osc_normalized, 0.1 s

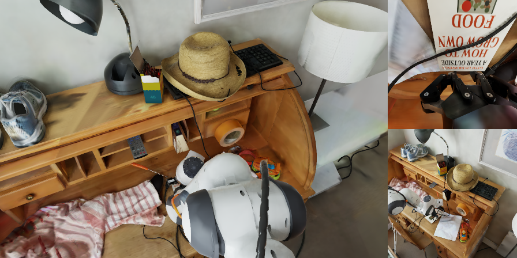R 698 -42 16, 45 2 -89, -2 100 1, 42. Camera 117 89 993, 64 -21 -74, -32 -95 -1

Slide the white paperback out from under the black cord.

[-0.083, 0.006, -0.001, -0.006, 0.043, 0.050, 0.06]
